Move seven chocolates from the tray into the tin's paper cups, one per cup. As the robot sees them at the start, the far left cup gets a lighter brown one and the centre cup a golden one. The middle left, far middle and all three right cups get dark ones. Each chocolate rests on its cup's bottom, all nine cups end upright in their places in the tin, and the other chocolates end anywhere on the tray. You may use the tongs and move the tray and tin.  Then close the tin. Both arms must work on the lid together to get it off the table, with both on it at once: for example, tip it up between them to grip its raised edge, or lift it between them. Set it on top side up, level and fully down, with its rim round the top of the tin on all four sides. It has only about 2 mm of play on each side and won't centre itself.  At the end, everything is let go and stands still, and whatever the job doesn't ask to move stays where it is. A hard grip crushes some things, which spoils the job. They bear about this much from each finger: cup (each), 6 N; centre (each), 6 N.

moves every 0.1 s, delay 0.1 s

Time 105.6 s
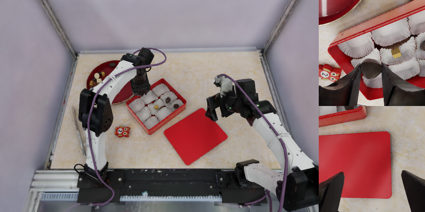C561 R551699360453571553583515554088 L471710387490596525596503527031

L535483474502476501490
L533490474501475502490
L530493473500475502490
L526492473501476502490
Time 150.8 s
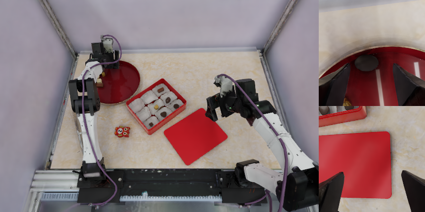C561 R551699360453571553583515554088 L421731455512564576599499486067

L498515498
L498506499
L498506498
L499506497
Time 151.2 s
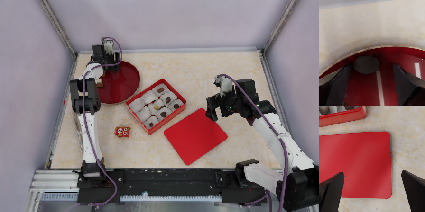C561 R551699360453571553583515554088 L421734455511563577599499486067

L499506497
L499506497
L499505497
L499506497
L499506497
L499505497
L499505497
L499505497
L499505497
L499505497
L499505497
L496505498498499501495
L494505498498499501495
L494505498498499500467
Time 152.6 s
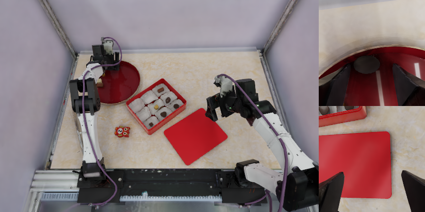C561 R551699360453571553583515554088 L421734455512563577599499485065

L496505498497499500470
L499505498497500500478
L507504497497501500495
L508504497497501500495
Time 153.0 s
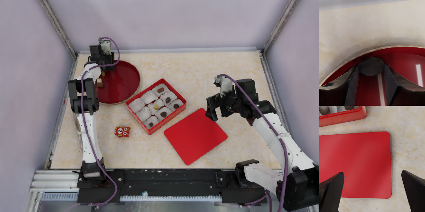C561 R551699360453571553583515554088 L417734456510562577599500487038

L508505497497501500495
L507488496497501500505
L507471495
L507448494
L507426496500500500500
L506427501504500500500
